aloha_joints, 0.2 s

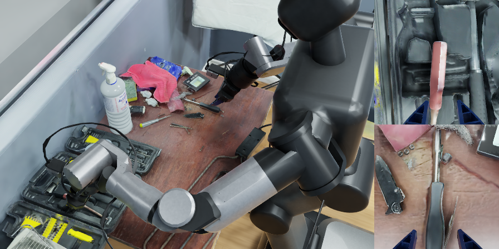R joints -8 -45 30 -134 165 -84 139, 333 -209 56, 50 1 -86, 1 -100 0, 37. L joints -50 55 -33 -66 -119 -68 -105, 547 356 100, 38 -3 -92, 3 -100 5, 26. Camera 22 746 1131, 26 -58 -77, -91 -41 0
[-0.881, 0.962, -0.578, -1.154, -2.080, -1.191, -1.831, 0.25, -0.131, -0.789, 0.526, -2.334, 2.874, -1.458, 2.431, 0.36]

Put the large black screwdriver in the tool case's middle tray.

[-0.750, 1.054, -0.475, -1.396, -1.960, -1.202, -1.953, 0.26, -0.131, -0.789, 0.526, -2.334, 2.874, -1.458, 2.431, 0.37]
